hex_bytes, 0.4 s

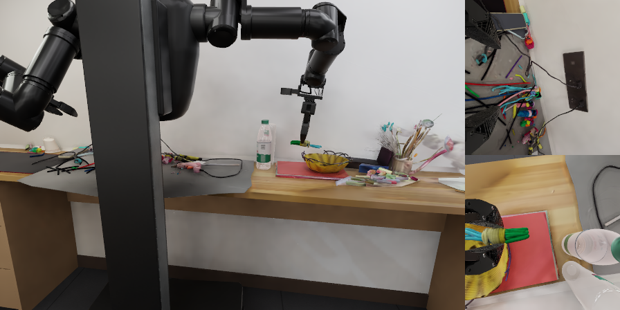R 302 257 1241, -13 99 -4, 28 8 96, 26. L -678 155 1239, 37 57 73, 89 0 -46, 92. Camera 383, 0 25 97, 100 0 0

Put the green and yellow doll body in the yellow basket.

4A69D283C7077B49DDFFF800800800800800800000
